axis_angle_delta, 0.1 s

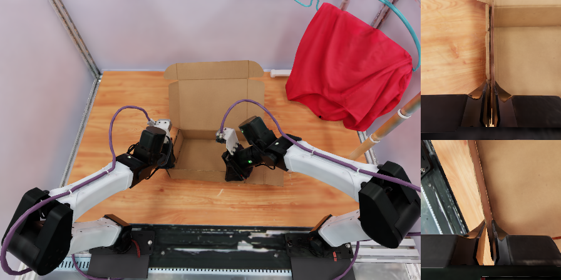R 193 -27 99, 2 69 -72, 85 -39 -35, 10. L 274 168 63, 65 -23 -72, -15 -97 18, 9. Camera -117 12 855, 51 2 -86, 2 -100 -2

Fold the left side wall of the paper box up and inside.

right position: 3.0 -5.0 1.2; rotation: 0.35 0.36 -0.86 22.1; gripper: 0.0
left position: -0.4 2.9 -0.8; rotation: 0.73 0.07 0.68 4.2; gripper: 0.0
